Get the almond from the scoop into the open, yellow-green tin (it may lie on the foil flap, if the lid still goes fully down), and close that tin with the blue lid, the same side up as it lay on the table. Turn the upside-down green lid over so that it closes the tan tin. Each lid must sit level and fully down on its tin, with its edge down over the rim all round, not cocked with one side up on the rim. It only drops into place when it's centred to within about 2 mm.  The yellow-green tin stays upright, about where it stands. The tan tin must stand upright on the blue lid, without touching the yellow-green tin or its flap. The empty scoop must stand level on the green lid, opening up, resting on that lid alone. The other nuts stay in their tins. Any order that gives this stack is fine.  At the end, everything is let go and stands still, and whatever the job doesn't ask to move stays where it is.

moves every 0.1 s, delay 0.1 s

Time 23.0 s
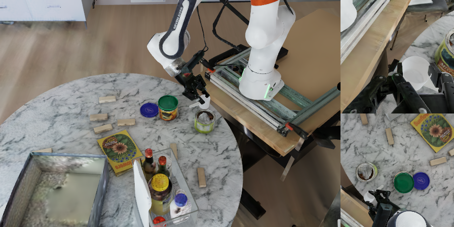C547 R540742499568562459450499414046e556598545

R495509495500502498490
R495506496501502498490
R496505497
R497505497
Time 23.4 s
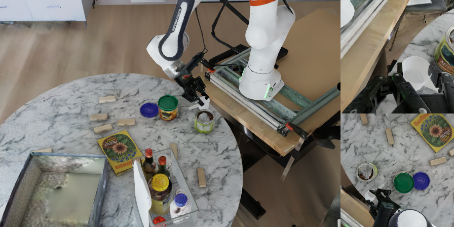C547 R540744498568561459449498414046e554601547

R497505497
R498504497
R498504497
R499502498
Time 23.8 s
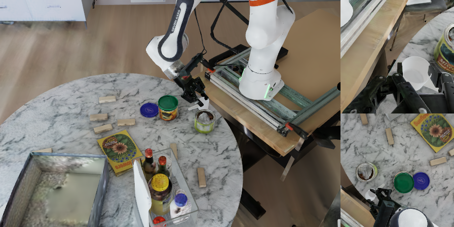C547 R539744498568561459448500414046e553601547

hold
hold
hold
R499502500499500500521
R499502500499500500521
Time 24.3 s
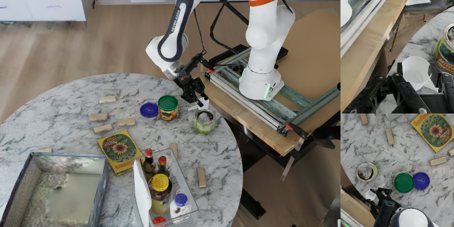C547 R539744497568560459448500415046e553602548

R499501500499500500521
R499501500499500500515
R495496503500500500506
R490490506
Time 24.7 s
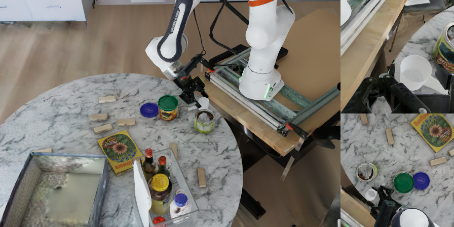C547 R539745497568560458448500415068e552602548

R482480511501500502500
R478471515502499503500
R470459516505498509500
R464450516508496515500
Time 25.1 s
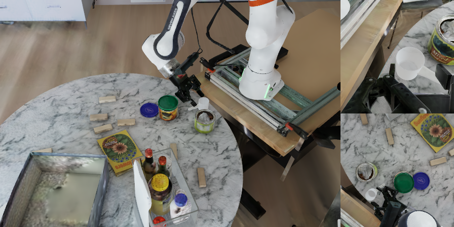C547 R533743499566562458447499415068e554601547

R454447511511494522521
R448447506513493526521
R441458501515493529518
R436471499515493532509
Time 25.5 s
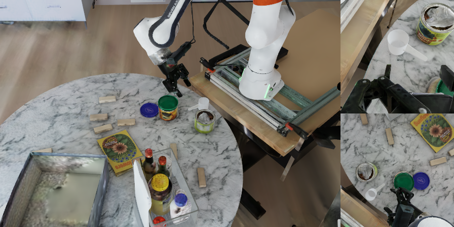C547 R516732502553578468451497413083e562593539

R433487496515493532500
R432499496515494531500
R433512496516494530500
R433521495515494530500
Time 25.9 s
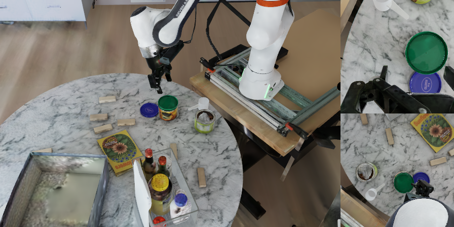C547 R493728501525596485458496409088e567590530

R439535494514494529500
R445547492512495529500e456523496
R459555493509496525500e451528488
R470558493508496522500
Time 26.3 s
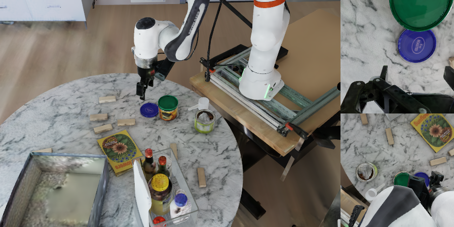C547 R473737500493600502465499406088e559594529

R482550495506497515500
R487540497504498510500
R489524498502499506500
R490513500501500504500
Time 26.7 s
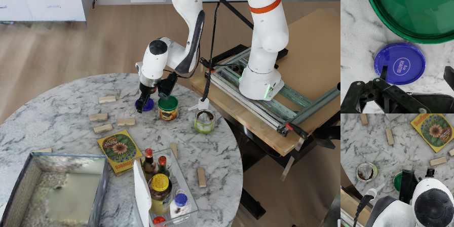C547 R470753499477597508469500405088e547602523

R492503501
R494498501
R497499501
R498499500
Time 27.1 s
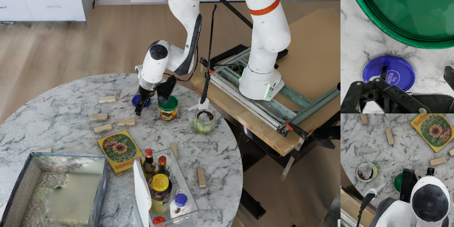C547 R468755499475596509469501405089e544604521

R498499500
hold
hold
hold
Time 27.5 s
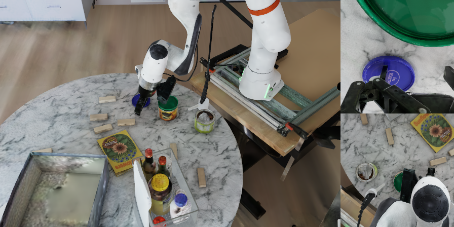C547 R467755499475596508469500405089e544604521

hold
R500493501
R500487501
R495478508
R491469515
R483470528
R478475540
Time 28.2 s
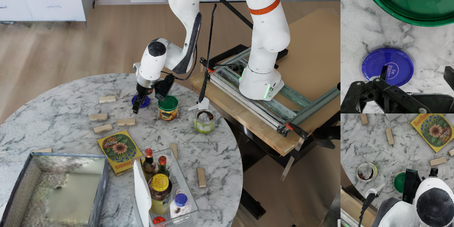C547 R464752500474596507468498405089e545603523

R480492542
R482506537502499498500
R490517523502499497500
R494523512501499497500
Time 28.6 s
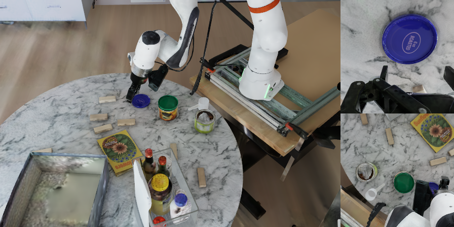C547 R457749511472596508468498405089e545603528

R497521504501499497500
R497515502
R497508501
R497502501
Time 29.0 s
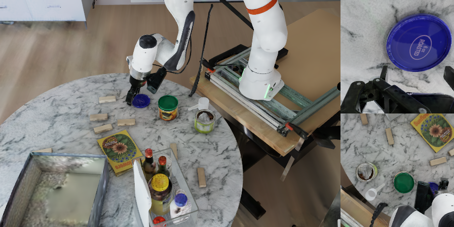C547 R457755513475597508467499406089e541607529

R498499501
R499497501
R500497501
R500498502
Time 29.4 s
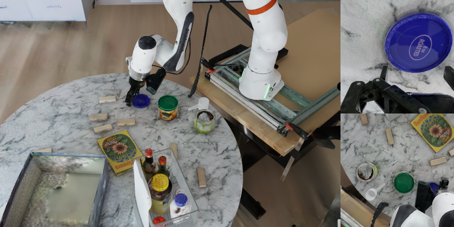C547 R456755513475596508467499405089e541608529

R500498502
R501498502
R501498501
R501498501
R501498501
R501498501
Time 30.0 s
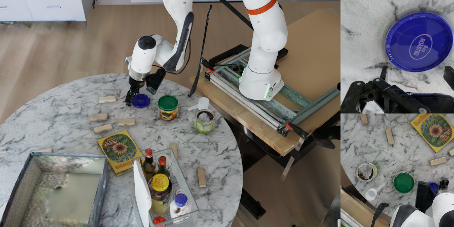C547 R456755513475596508468500405089e541608529

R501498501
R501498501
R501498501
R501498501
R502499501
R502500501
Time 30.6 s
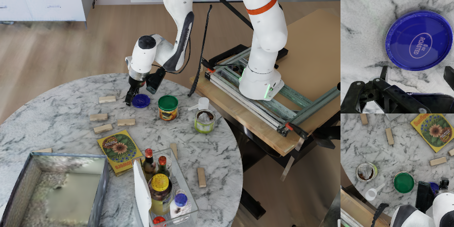C547 R456755513475596508469500405089e541608529

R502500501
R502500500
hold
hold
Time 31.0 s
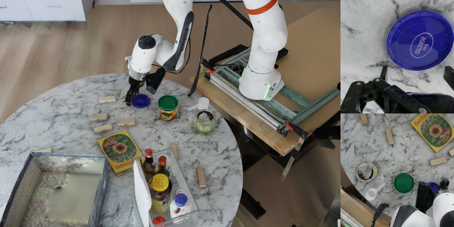C547 R456755513475596509469500405089e541607529

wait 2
R503501499
R505503498
R509503497
R511502496
R513501495
R513499495
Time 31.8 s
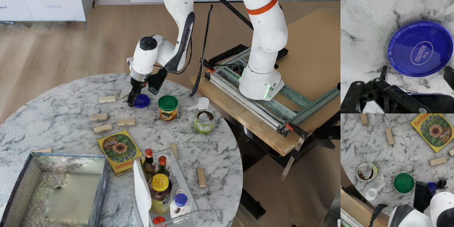C547 R459756513476597509469501405089e541607528

R512498495
R508498496498501502500
R506498496498501503500
R506499495498500503500
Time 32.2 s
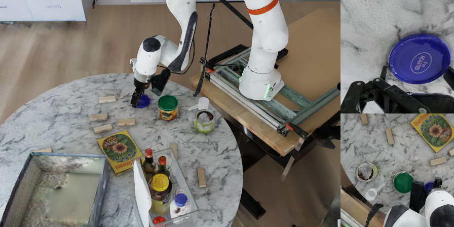C547 R462756512477597510469503405089e543606526

R507499495497500503500
R508500494497501502500
R505499495497501502500
R502499495497501502500
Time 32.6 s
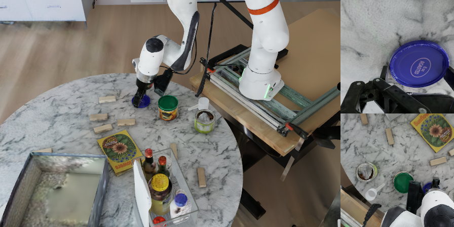C547 R465756511476597510469503405089e543605525

R500499496497501502500
R499499496497501502500
R499500496497500502500
R499500496497500502500
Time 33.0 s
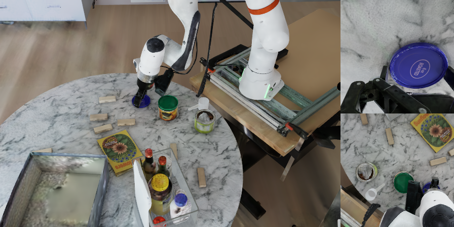C547 R465756511476597510469502405089e544605525

R499500498
hold
hold
hold
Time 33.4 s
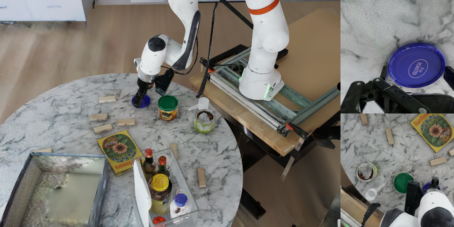C547 R465755511475596508469500405089e544605525

hold
hold
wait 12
R499501500500500500460
R499500500500500500460
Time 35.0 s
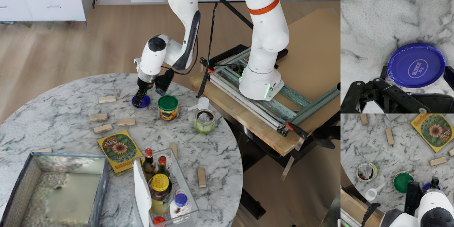C547 R465755510475596508469500405087e544605525

R499499499500500500460
R499499500500500500460
R501486499500503500460
R503473498500505500460
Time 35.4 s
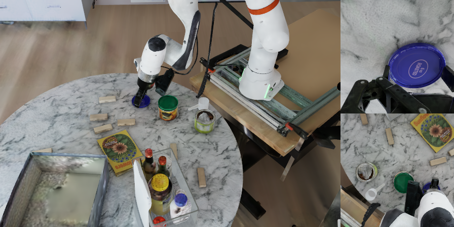C547 R465755510475596508469500405082e544604525

R510453494500510500490
R519437493502512499490
R534427490503514499490
R547424488504514498490
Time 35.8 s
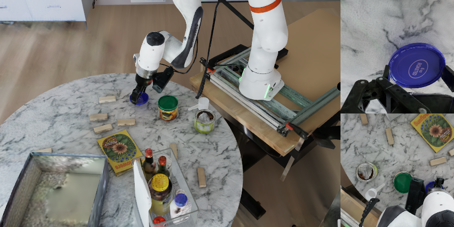C547 R464746507474596507460496408082e550599526

R561430485504515498490
R569437483504515498490
R576448481504515498490
R579455479503516498490
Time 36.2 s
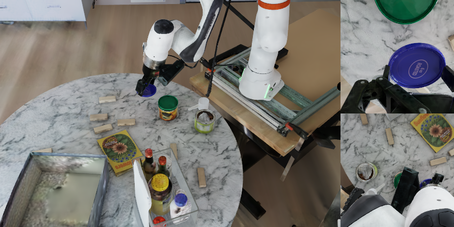C547 R476728500476596511447497415082e571588521

R582464476503517499490
R583470474503517499490
R583479473503518500490
R582485473502518500490
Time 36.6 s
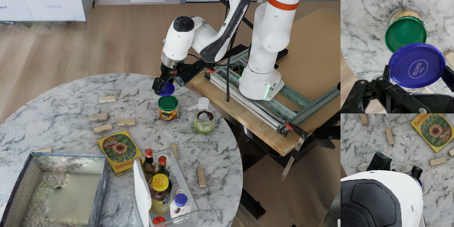C547 R496719491480597516435499424082e593584516

R580495474502518500490e566504505
R578503474501518500490e555505507
R573516476501518500490
R568527477501518500490
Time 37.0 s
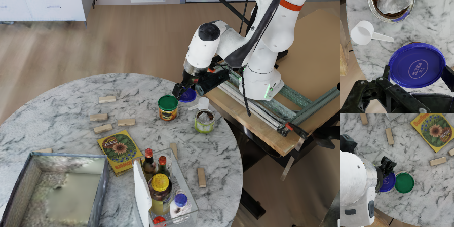C547 R517718481483597520424499435082e608584515

R556538482501517500490
R545546486501516499490
R530547489499512499490
R517546492499509498490
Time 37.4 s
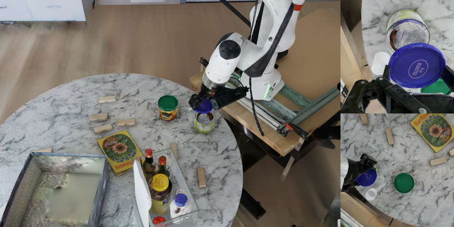C547 R533728475484596524415499447082e609584513

R509536495498506497490
R506526495498504496490
R504515493498503497490
R502507492
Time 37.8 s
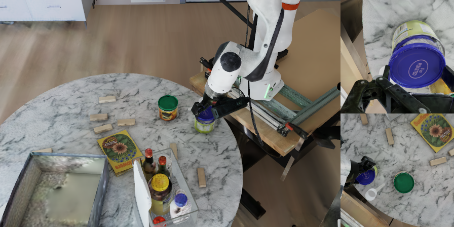C547 R536738476486596525412500452082e598584509

R501502493
R501501494
R500500496
R501501497
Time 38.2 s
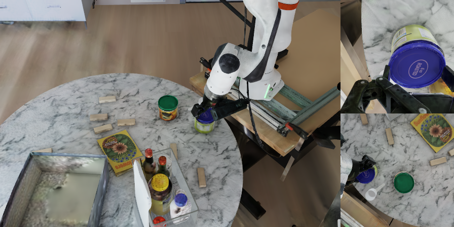C547 R536739474487596524412500453082e595584509

hold
hold
hold
hold
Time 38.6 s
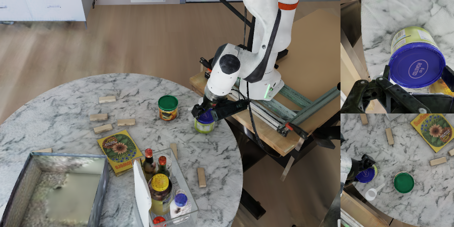C547 R536739474487596524412500453082e594584509

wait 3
R499499500
R498499500
R498499500
hold
hold
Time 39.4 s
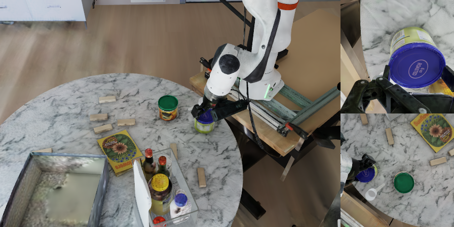C547 R536739473487596524412500453082e594584509

hold
hold
R500500501500500500514
R500500501500500500506
R500500501500500500506
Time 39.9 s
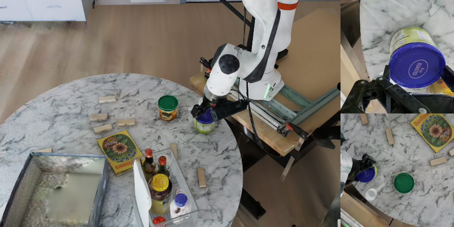C547 R536739473487596524412500453082e594584509

hold
hold
hold
hold
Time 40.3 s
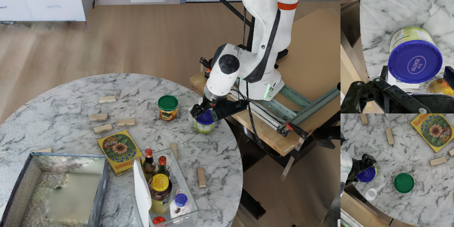C547 R536739473487596524412500453088e594584509

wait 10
R500494501
R500488500
R498476501496499497500
R497465503493497495500
R489456509487496492500
R483451513483494489500
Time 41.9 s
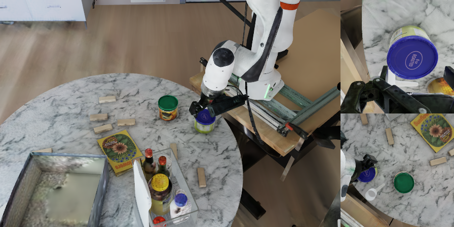C547 R535735473493598518412502453088e599584511

R475455519478494486500
R471461521475493483500
R465472521473493481500
R461480518472493480500
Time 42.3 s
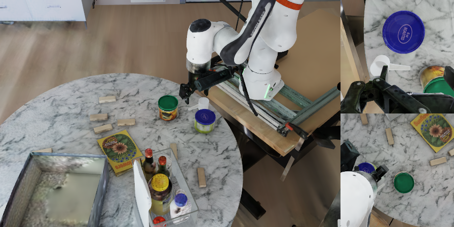C547 R526723481505600498414503449088e605583519

R457490516472493479500
R453499515472493479500
R449508516472493478500
R446514516471493478500
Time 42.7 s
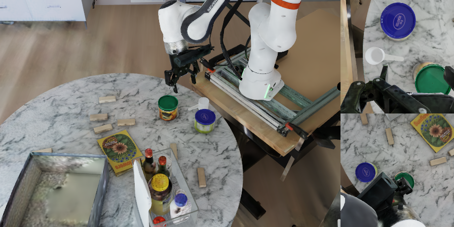C547 R515718490523593473418504444088e593584523

R445522515471492478500
R444527513470492478500
R447535510470493478500
R449540507470493478500
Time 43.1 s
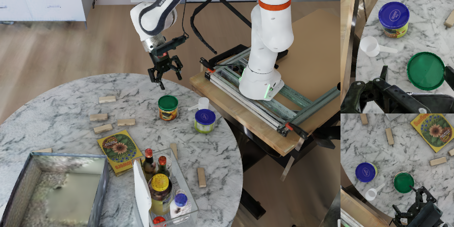C547 R503722498543577452422505438088e564592523

R456548502471493480500
R462553497472494481500
R472547490478495486500
R480538486484497491500
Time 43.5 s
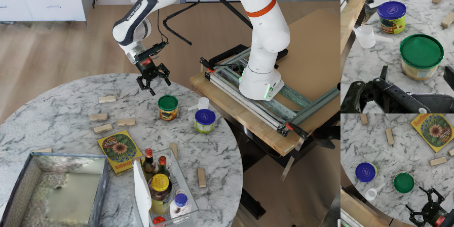C547 R493736503558554439426504433088e537612527

R485521484489498495500
R488506484492499498500
R489494485494500499500
R490489487494500500500e497505497
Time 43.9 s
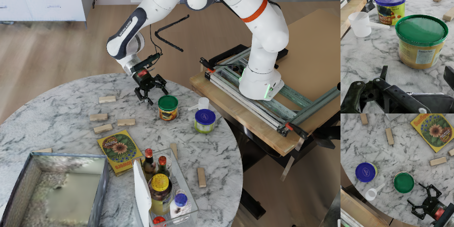C547 R491747502563545437428503431088e527627530

R492488488495501500500
R494490489495501499500
R496492490496500499500
R496492490496500499500
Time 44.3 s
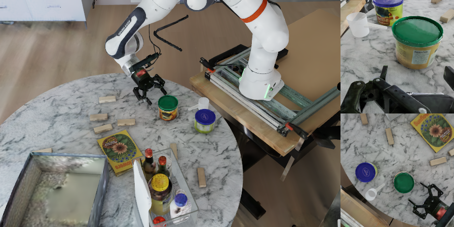C547 R490746502562545436428502431088e527627530

R496495491497500500500
R498498494
R499500497
hold
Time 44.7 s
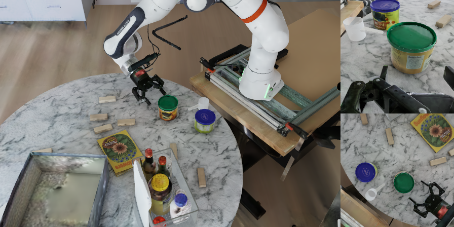C547 R489744499562542434428500431088e526628529

hold
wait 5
R509499490
R516498483
R522498477
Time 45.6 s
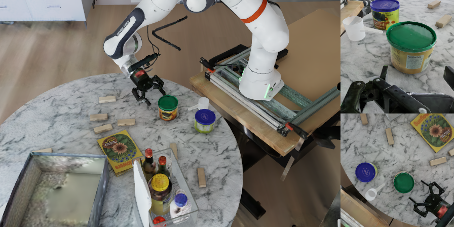C547 R489745498563542434428500431088e526628529

R520498481
R519498483
R516497486502501502500
R515497487502502503500
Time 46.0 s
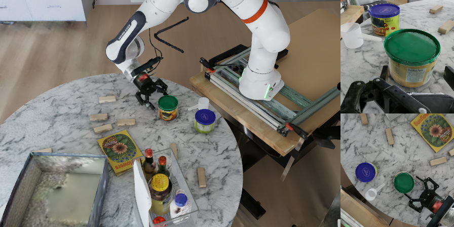C547 R494745493565540435429501430088e527627526

R514497488502502503500
R513498489502502503500
R513498489502501503500
R512498490502501503500
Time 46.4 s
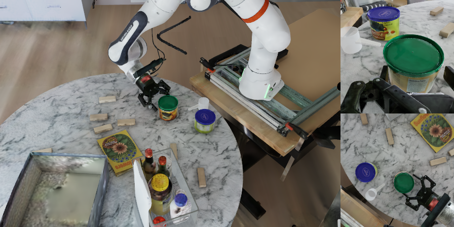C547 R497745490564540434428501430088e528625525

R512498490502501503500
R510499491502501503500
R508499493502501503500
R506499495502501503500
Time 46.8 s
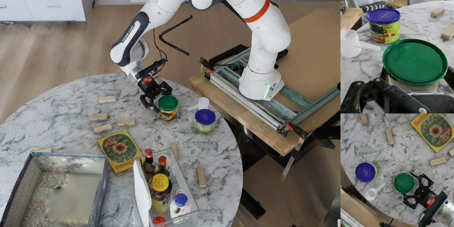C547 R499744488564539434428501430088e529623524

R505499496502501503500
R504499497502501503500
R504498497
R503498498
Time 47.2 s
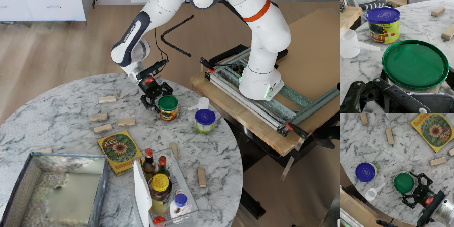C547 R500745488564541435428500430088e530622524

R502498500
hold
hold
R499502501
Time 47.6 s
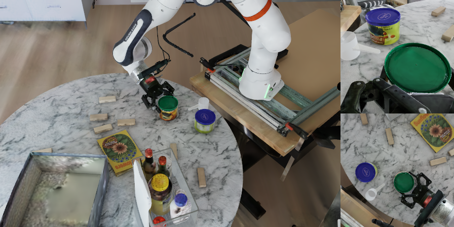C547 R501744487563543435428500431088e531619524

R499502501
R499502500
R499502500
R499502500
